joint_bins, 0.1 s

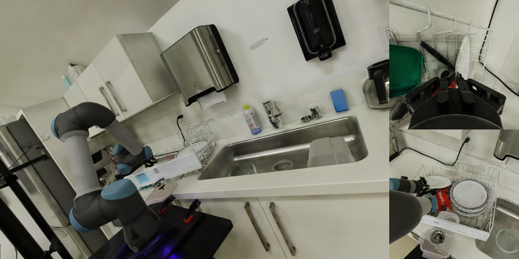R joints -134 -61 117 -182 -115 -71, 420 479 246, 68 9 -73, 68 30 67, 9. Camera -191 -807 572, 63 76 -18, 63 -63 -45

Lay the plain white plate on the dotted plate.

130 125 128 126 123 133 0
